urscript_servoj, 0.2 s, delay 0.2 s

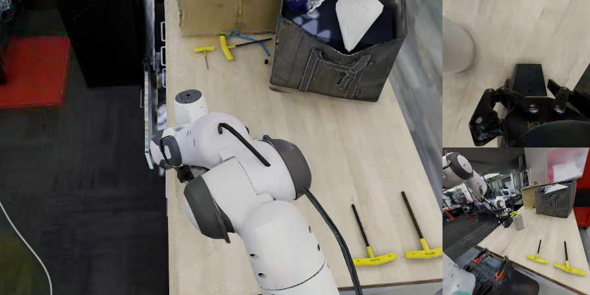R joints 24 50 -8 -94 8 134 -12, 603 185 8, -15 -6 -99, -39 92 0, 88. Camera -76 181 1197, 56 -4 -83, -9 -100 -1
servoj([0.4200, 0.8707, -0.1314, -1.6365, 0.1324, 2.3416, -0.2056])
rq_move(0)

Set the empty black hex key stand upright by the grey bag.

servoj([0.4239, 0.8701, -0.1348, -1.6335, 0.1281, 2.3264, -0.2005])
rq_move(125)
